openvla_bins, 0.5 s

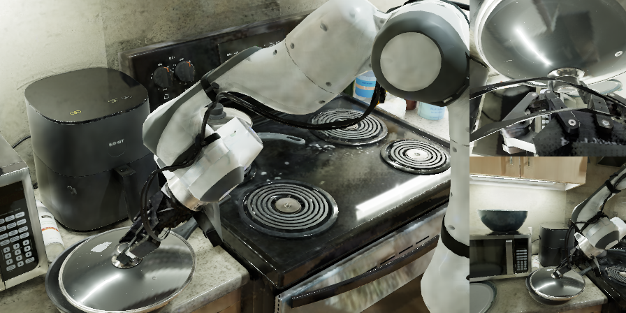R -212 179 1125, -70 65 29, 8 47 -88, 47. Camera 791, 0 -87 -50

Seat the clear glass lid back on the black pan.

129 129 128 129 128 129 20
